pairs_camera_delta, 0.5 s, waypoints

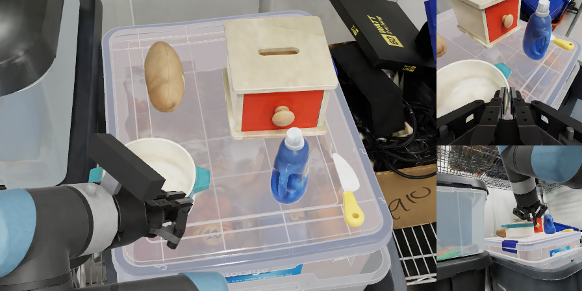R -53 74 806, 53 -2 85, 72 54 -43, 7. Camera 999, 0 -62 -79

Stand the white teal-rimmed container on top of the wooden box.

position x=+35 y=-103 z=-64 rotation rx=+0.1 ry=-3.3 rz=-3.6 grip=-7
